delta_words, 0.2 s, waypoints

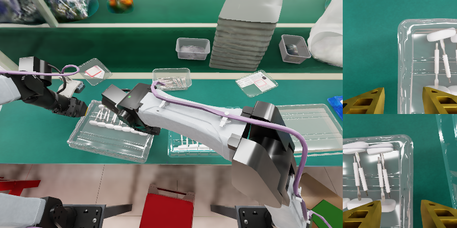R -80 498 235, 2 95 31, 97 6 -24, 35. L -360 496 298, 7 95 30, 97 0 -22, 33. Camera 560, 0 87 49, 100 0 0

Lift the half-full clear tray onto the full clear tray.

R right 1 down 16 tipaway 0 close 1 L left 1 down 15 away 1 tipaway 0 close 1
